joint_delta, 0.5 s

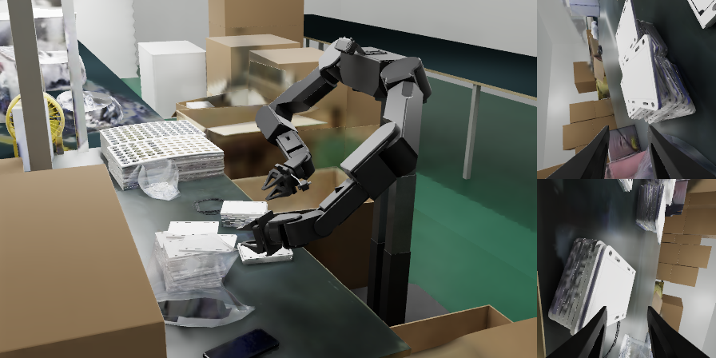R joints -38 33 100 -111 35 -8 69, 340 -48 91, 89 25 -38, 37 10 92, 39. L joints 64 -53 -107 55 -7 27 42, 553 346 145, 58 -75 -32, -19 25 -95, 37. Camera 1004 1740 836, -33 -88 -34, -94 35 0

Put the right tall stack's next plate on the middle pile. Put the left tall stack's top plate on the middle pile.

R416342407673411564427502 L500500500500500500500501
